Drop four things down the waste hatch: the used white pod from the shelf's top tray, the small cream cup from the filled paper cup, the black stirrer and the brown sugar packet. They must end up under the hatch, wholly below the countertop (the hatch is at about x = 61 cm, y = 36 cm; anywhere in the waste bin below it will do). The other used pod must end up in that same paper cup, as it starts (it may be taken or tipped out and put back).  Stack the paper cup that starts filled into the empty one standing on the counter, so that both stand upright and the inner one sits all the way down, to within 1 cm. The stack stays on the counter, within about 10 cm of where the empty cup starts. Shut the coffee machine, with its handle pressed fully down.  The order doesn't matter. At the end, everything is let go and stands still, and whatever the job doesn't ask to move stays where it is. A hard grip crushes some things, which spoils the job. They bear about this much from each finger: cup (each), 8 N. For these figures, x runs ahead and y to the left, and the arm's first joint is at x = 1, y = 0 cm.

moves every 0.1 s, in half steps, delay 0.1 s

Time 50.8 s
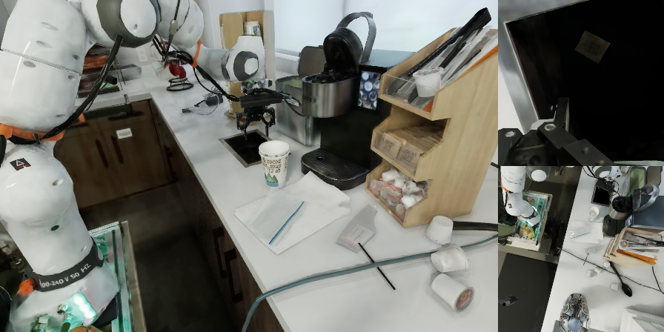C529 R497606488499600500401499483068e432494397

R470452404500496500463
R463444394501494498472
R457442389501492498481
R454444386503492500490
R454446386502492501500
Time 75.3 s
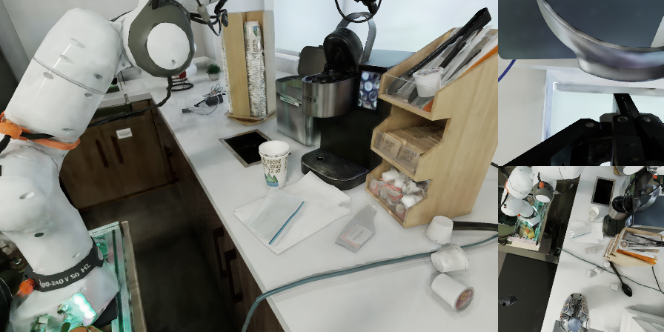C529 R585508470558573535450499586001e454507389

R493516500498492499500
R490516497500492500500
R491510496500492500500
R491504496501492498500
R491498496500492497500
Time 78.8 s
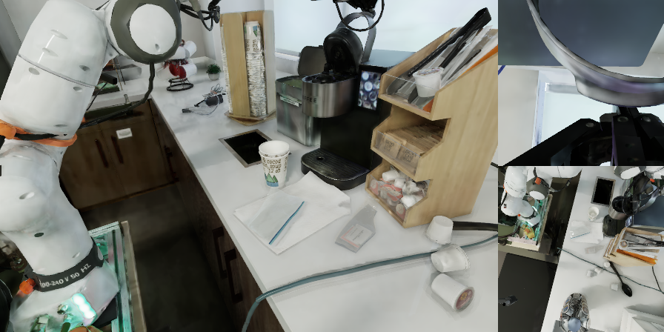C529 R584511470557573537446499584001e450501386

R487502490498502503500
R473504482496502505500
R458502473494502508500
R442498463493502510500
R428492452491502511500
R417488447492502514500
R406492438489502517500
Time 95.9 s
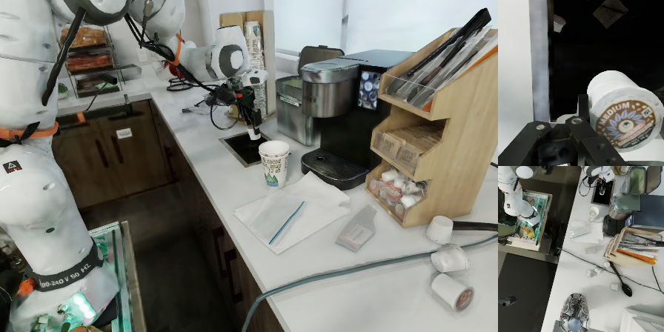C529 R495597485517598507454502589050e427485388

R511514541505504496490
R512514540505504496490
R512514540505504496490
R514514538505506496490
R512512537505506496490
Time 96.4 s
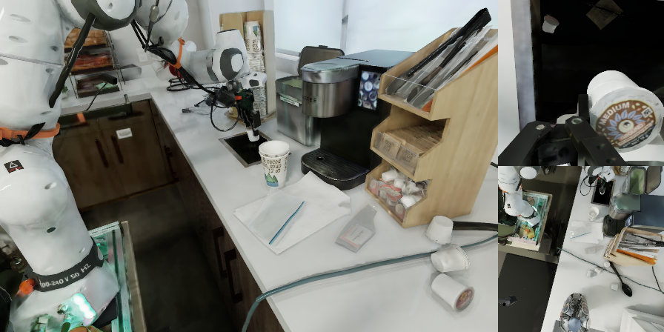C529 R494600488516598507454502589050e428487391

R514508534506506495490
R515504529506506495490
R516500525506506495538
R517498523506506495538
R517498523506506495537
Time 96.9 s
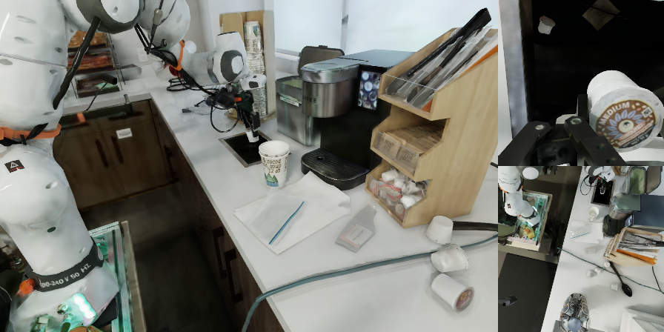C529 R494601490516598507454502589060e429489392

R517500523506506495528
R514502521505504496519
R509504514504502498511
R504502508
hold
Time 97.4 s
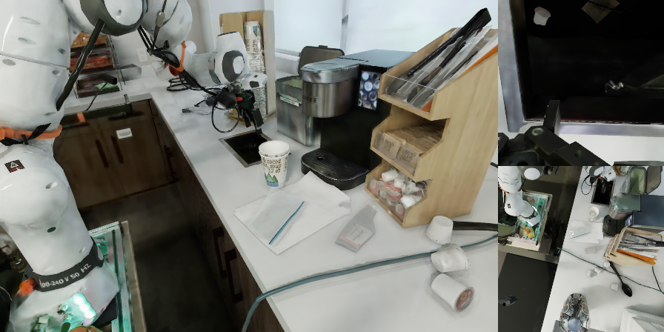C529 R496601492518598509456500590088e430489393

hold
hold
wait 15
R498500496
hold
hold
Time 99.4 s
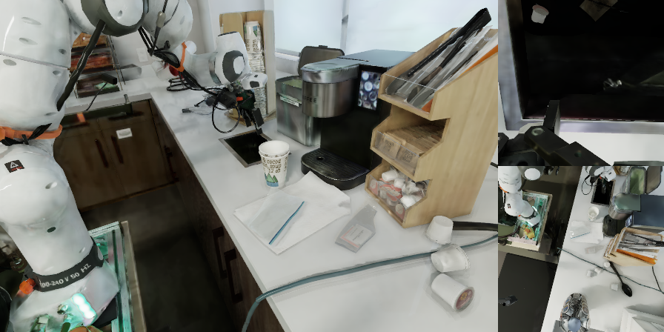C529 R496601493518598509456500590088e430489393

hold
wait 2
R484460488
R467420477
R451384465
R440362454
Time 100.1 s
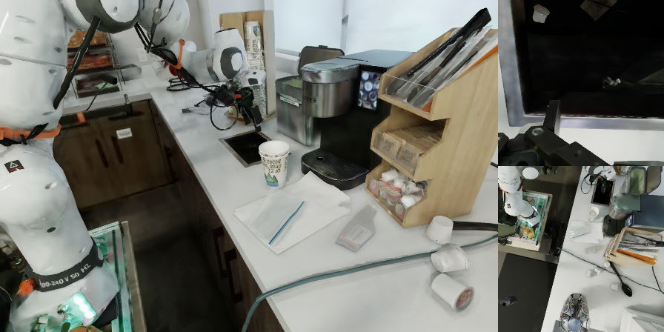C529 R494594491519598509455500590088e426486389

R433356449
R430360446
R448406460
R465450473
R483488487
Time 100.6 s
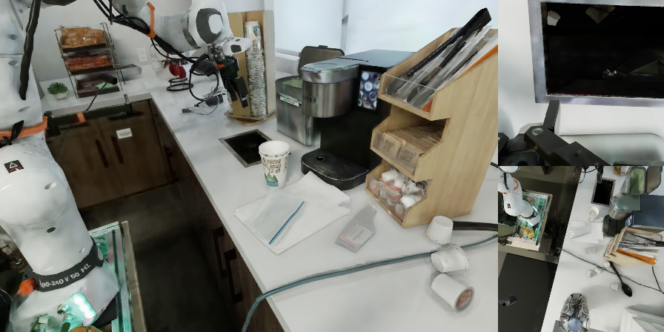C529 R485570484521597509456501590088e415477379

R492508497500498507500
R496512502500498507500
R497506508502498507500
R498504509
R501502508
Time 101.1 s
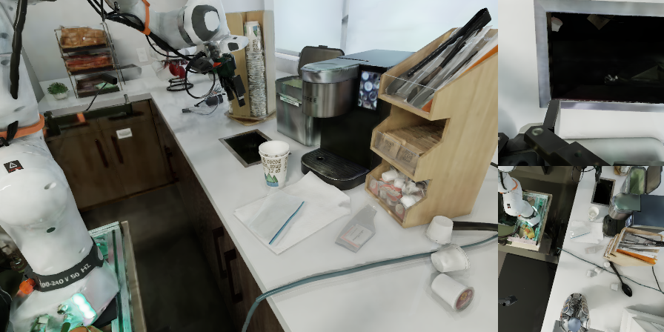C529 R483570483519598509456500590088e414476377

R504502508
R504500508
R504500508
R505498506
R504498505
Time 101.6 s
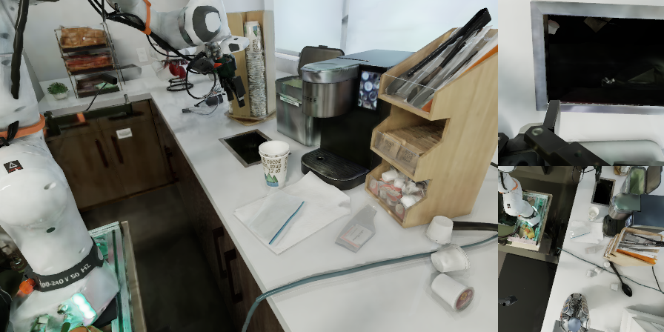C529 R483571483518598509455500590088e414476377

R502498504
hold
hold
hold
hold
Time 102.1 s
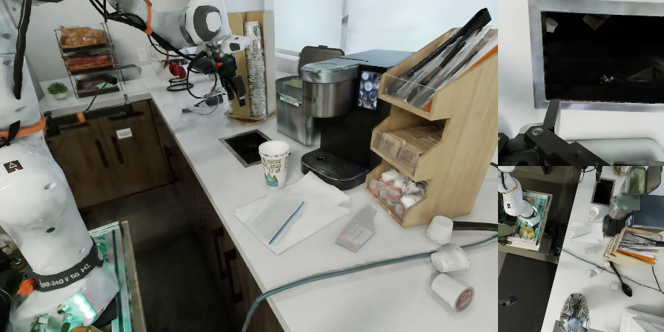C529 R484571484518598510455499590088e414476377

hold
hold
hold
hold
hold
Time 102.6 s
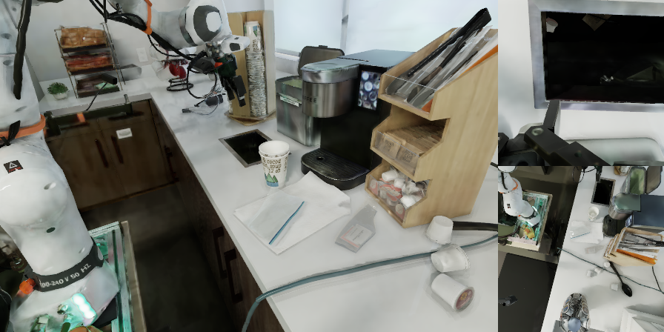C529 R484571484518598510455499590088e414476377

hold
hold
hold
hold
hold
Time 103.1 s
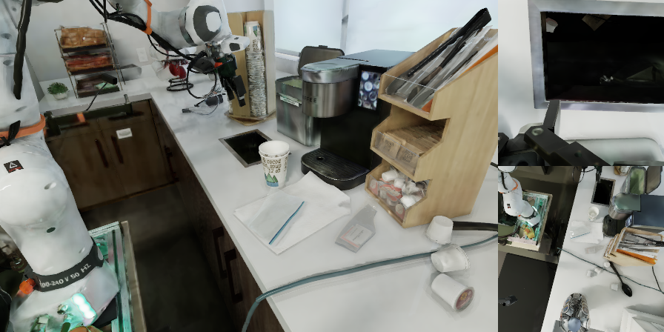C529 R484571484518598510455499589088e414476377

done
